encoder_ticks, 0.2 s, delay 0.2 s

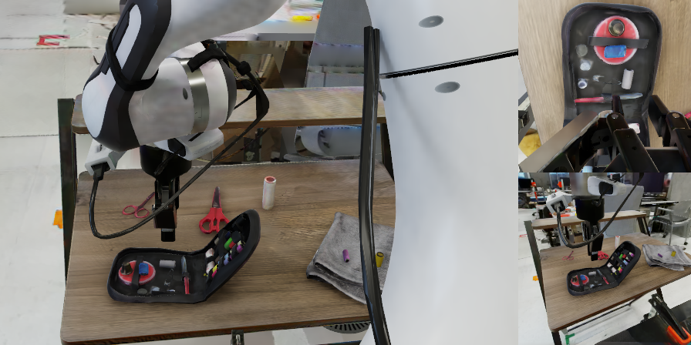R joints 27 28 -3 -118 1 147 115, 539 242 88, 0 0 -100, 100 -2 0, 31. Camera -254 204 704, 83 -10 -54, -9 -99 5
2352,2371,2018,704,2057,3715,3358,31

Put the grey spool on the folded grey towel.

2356,2455,2018,748,2065,3754,3374,31
